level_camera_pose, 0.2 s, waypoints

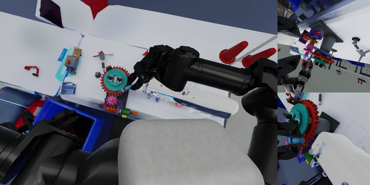R -39 648 168, -46 86 -23, 46 0 -89, 16. L -312 676 28, 81 31 50, 8 -90 43, 48. Camera 863, 0 98 20, 100 0 0
R490662292454586477546500411016 L422669257581531550508410543048

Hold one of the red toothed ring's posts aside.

R493662294455586477544499410000 L422669257581531549508410544048
